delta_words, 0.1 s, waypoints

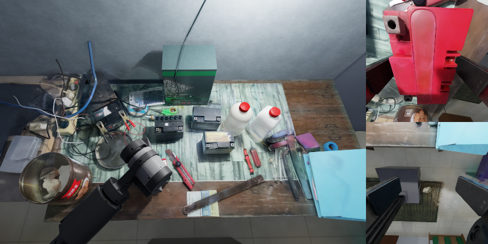R 478 607 -110, -2 100 -1, 100 2 4, 86. L -99 700 112, 1 100 1, 29 1 -96, 86. Camera 773, 1 91 41, 100 -1 0

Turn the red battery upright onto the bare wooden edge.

R right 0 L left 1 away 2 tipaway 0 close 57
